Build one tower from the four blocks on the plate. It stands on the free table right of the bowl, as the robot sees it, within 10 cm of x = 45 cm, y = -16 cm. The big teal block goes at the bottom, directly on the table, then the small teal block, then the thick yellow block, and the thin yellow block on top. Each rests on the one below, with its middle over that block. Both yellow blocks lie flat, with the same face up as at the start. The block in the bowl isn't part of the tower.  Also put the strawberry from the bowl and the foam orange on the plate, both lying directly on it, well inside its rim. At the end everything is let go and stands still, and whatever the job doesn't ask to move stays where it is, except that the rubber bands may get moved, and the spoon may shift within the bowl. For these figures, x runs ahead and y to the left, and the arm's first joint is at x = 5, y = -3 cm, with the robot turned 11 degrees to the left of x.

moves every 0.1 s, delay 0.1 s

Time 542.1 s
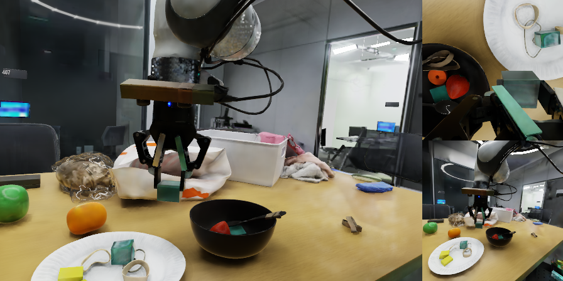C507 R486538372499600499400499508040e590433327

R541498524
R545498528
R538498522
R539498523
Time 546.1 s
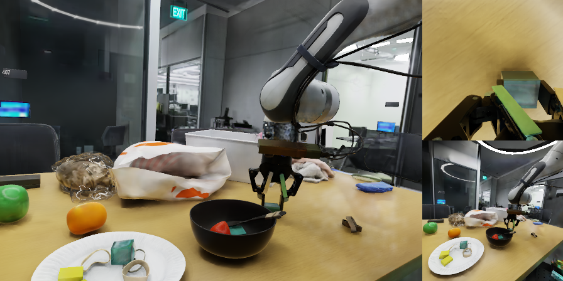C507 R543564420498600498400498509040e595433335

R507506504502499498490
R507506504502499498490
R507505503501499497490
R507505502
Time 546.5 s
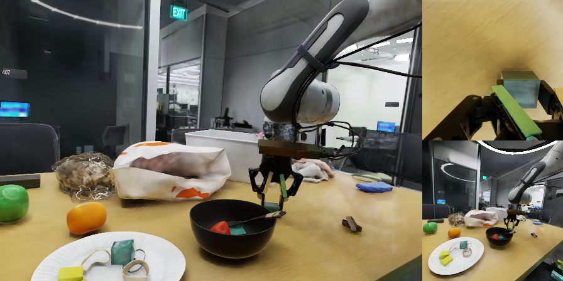C507 R543564420498600499400498509040e595433335

R506505501
R504505500
R503505499
R503505499
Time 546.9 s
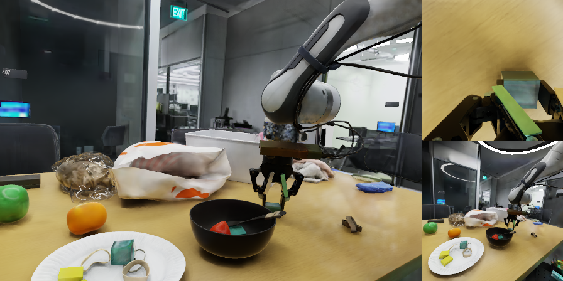C507 R544564421499600500400499508040e595433335

R503505499
R503503499500501499514
R503501499500501499512
R503501499500501499512
R501499500500500499506
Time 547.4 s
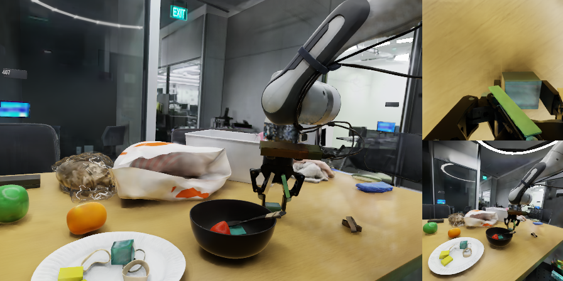C507 R545565421500600500400500508049e595433335

R499490501
R498482501
R495466499501496500500
R492450497500492500500
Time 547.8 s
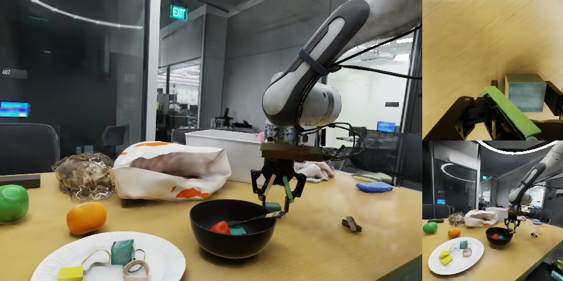C507 R545565421500600500400500507052e595433334

R483441488500486500500
R475437481500480500500
R468446473500477500500
R464455468499477500500
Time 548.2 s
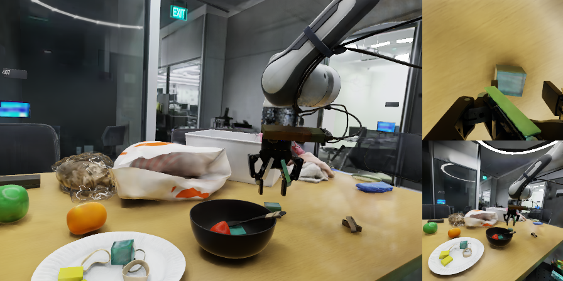C507 R541553419500600501400500494052e599433329

R471467472499482499500
R470474471499482499500
R467477470498481499500
R471480474498483499500
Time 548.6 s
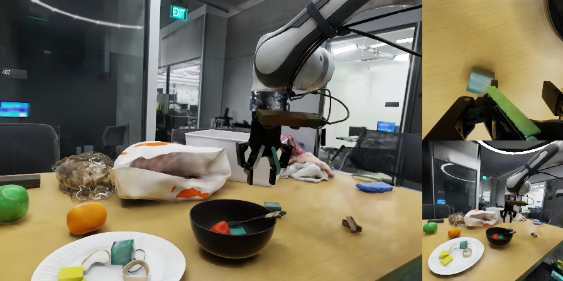C507 R532546412500600501404500474052e602433325

R467481471498482500500
R465482469498481500500
R469483471498484500500
R465485469498483500500
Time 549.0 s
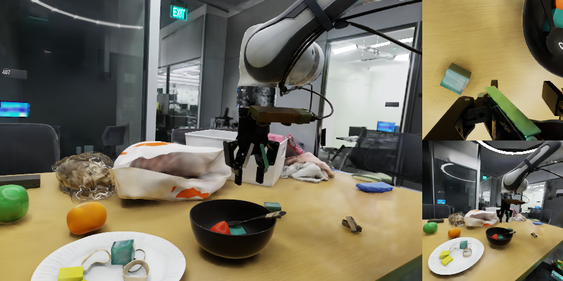C507 R523544404501600502411502454052e602433325

R463486467497481500500
R467487470497484500500
R464488469496483500500
R461489467496482500500
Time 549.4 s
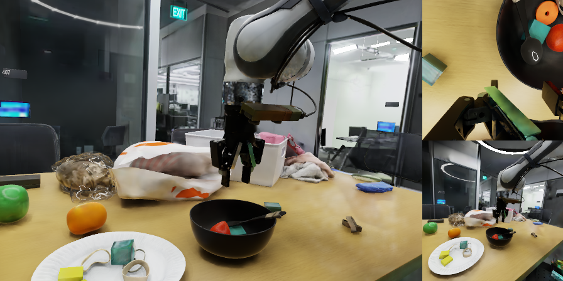C507 R514543397500600504421502439052e601433325

R464490471496484500500
R461490469496483500500
R459491467496482499500
R463490471496484500500
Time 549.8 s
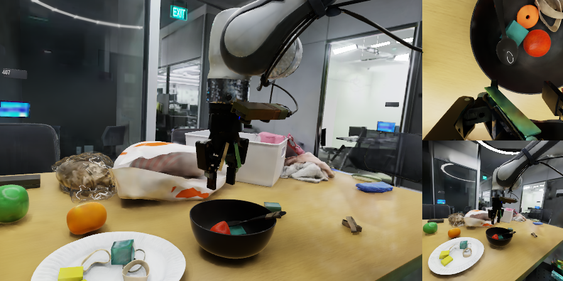C507 R506543391500600503431503428052e599433326

R461491468496483499500
R459491467496482499500
R464490470496484500500
R461491468496483500500
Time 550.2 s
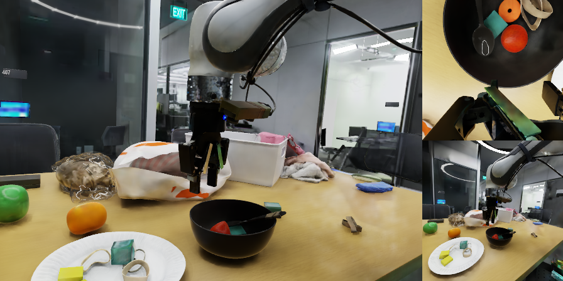C507 R497543384500600504445503416052e595433328

R460491466496482499500
R464491470496485499500
R461492467496483499500
R459494465496482499500
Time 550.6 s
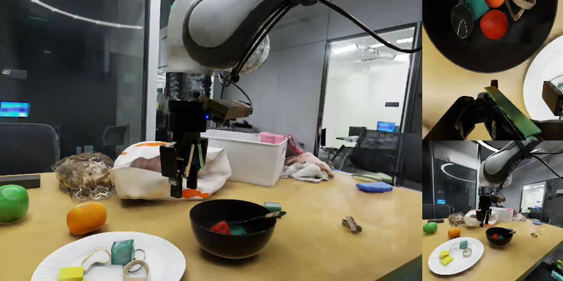C507 R488543377500600504461503408052e590433330

R464493469496484499500
R461495467496483499500
R460497466496482499500
R465497469496485499500
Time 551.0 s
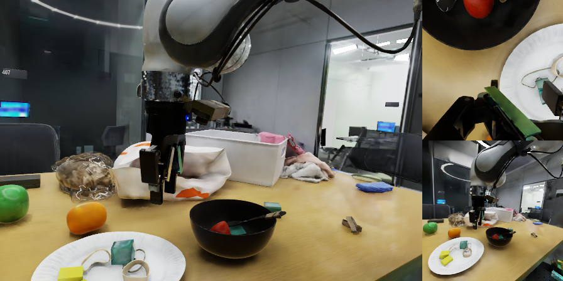C507 R479544370500600503477503403052e584434332

R466501470496485500500
R469503474497486500500
R470504476497487500500
R475502480497490500500
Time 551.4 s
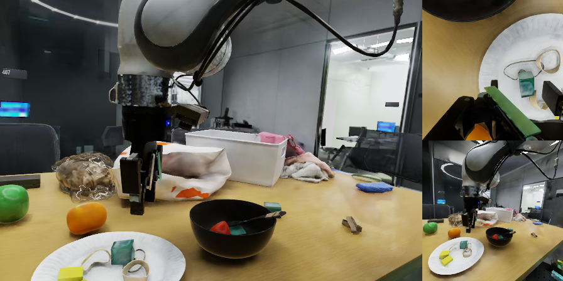C507 R471547363501600502494502400052e578435334

R480503484498491501500
R484503488498492501500
R488503490498493501500
R489502491498494501500
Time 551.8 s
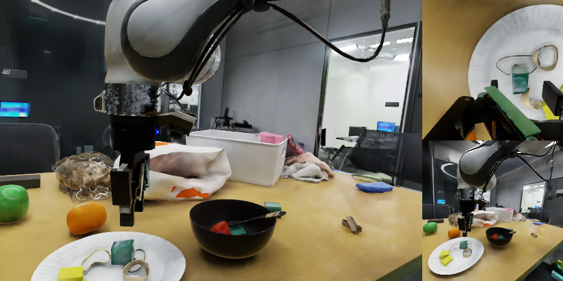C507 R469551361501600501502501400052e574436335

R490502491499494501500
R491501491499495501500
R491502491499495501500
R492500491499495501500
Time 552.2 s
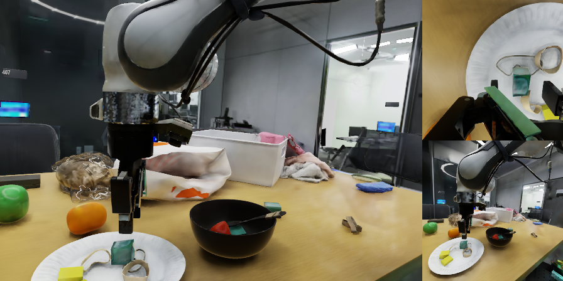C507 R468554361501600501507501400052e572436336

R493498491499497501500
R493495491
R493493491
R494492491
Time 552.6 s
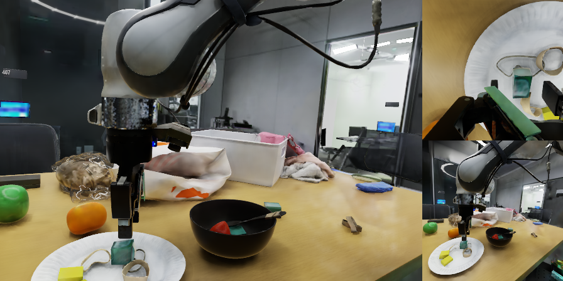C507 R468556361502600501509500400052e571437336

R494492491
R494492492
R495493494
R498494496
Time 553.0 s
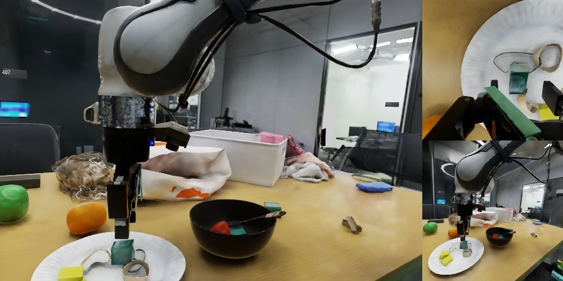C507 R466555360501600501511501401052e571437336

R500496498
R502498498
R503498499
R503499499
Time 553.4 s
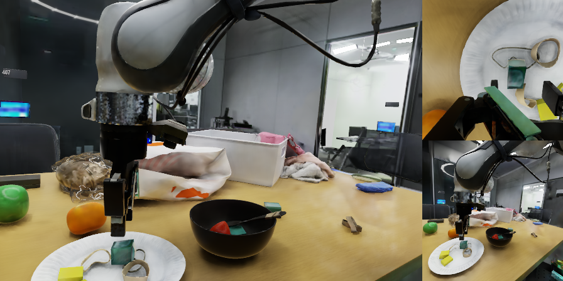C507 R465554359500600500510500401052e571437336

R503499500
R503500500
R503500500
hold
